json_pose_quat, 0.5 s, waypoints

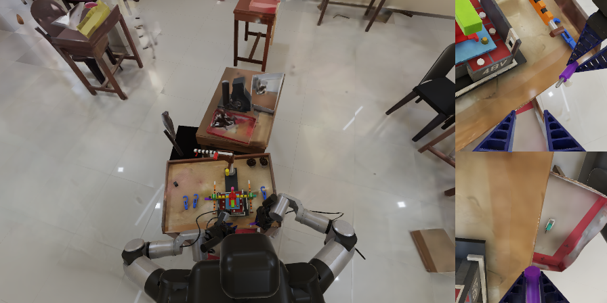R 294 -133 80, -4 24 -97, -99 -17 0, 13. L 278 -2 139, 43 -59 -69, -54 -78 33, 29. Camera 51 19 1338, 50 -1 -87, -4 -100 -2
{"right": {"position": [0.294, -0.133, 0.080], "rotation": [0.080, -0.758, 0.641, 0.093], "gripper": 0.013}, "left": {"position": [0.278, -0.002, 0.139], "rotation": [0.256, 0.893, -0.215, 0.302], "gripper": 0.029}}

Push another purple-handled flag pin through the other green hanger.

{"right": {"position": [0.255, -0.075, 0.102], "rotation": [0.129, -0.770, 0.611, 0.132], "gripper": 0.000}, "left": {"position": [0.263, 0.016, 0.152], "rotation": [0.277, 0.901, -0.263, 0.203]}}
